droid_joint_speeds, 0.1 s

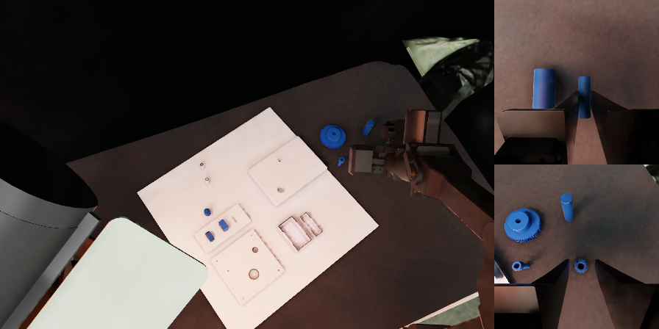R joints -24 98 54 -14 0 0, 367 -411 49, 48 -21 -85, -40 -92 0, 32. L joints -2 96 57 -34 -17 -44, 345 286 54, 29 27 -92, 70 -72 0, 11. Camera 151 -6 778, 39 -14 -91, -36 -93 -1

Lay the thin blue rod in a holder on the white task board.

[0.00, 0.00, 0.00, 0.00, 0.00, 0.00, 0.63, -0.33, 0.21, 0.32, -0.10, 0.00, -0.16, 0.94]
